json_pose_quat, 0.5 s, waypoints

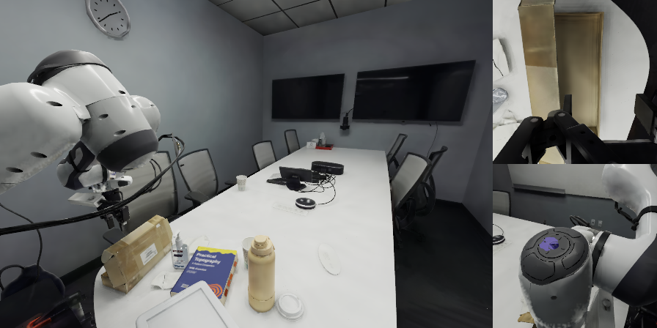R 417 298 200, 2 -6 -100, -23 97 -6, 65. Camera 104 -516 653, 81 52 -27, 53 -85 -1
{"arm": {"position": [0.417, 0.298, 0.200], "rotation": [0.007, -0.116, 0.993, -0.029], "gripper": 0.065}}

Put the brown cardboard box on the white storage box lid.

{"arm": {"position": [0.393, 0.310, 0.089], "rotation": [-0.001, -0.119, 0.993, 0.000], "gripper": 0.039}}
